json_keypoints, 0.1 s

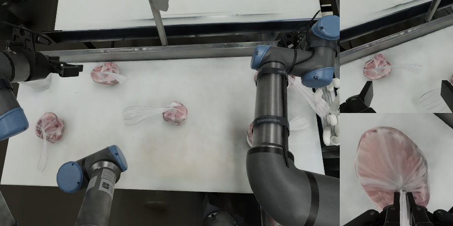R 702 -350 118, -1 -1 -100, 82 -57 -1, 11. L 374 353 418, 50 -2 -87, -2 -100 1, 87. Camera 230 -133 1004, 16 20 -97, 36 -92 -13
{"right": {"points": [703.8, -349.5, 237.5, 689.6, -341.2, 117.7, 715.0, -359.0, 117.4]}, "left": {"points": [314.2, 355.7, 521.9, 372.6, 299.8, 418.3, 374.8, 407.1, 417.2]}}

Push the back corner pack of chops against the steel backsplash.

{"right": {"points": [710.8, -300.3, 241.3, 700.7, -298.7, 121.4, 720.5, -301.9, 121.3]}}
